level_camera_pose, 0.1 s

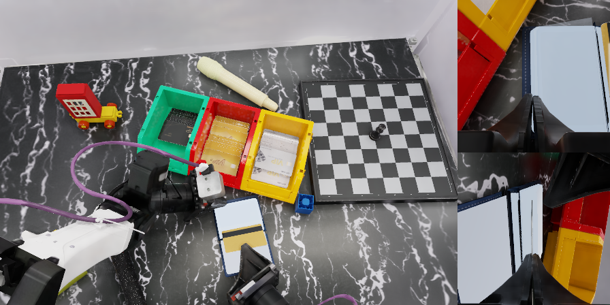R 25 706 97, -61 37 70, -7 -90 42, 0. L -20 724 204, 90 41 16, 18 -2 -98, 0. Camera 753, -1 91 41, 100 1 0
R506676274439537570493410542000 L495681301590541516518498402000

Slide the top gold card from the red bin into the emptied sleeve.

R506679277438538569489409541000 L494683300589543515519495402000
